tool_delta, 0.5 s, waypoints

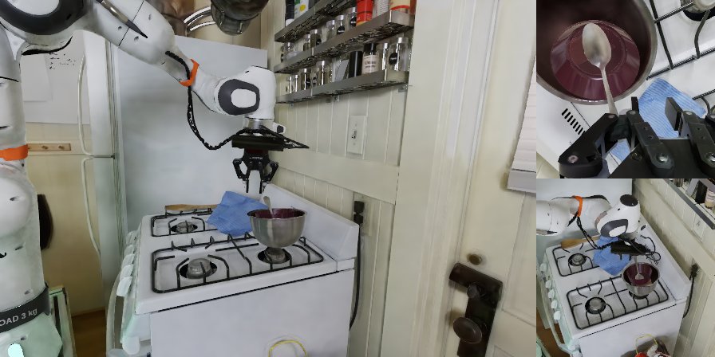R -37 180 815, -4 99 14, -100 -5 3, 36. Camera 358, 1 18 98, 100 -3 0

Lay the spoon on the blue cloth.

R453454505501496473499
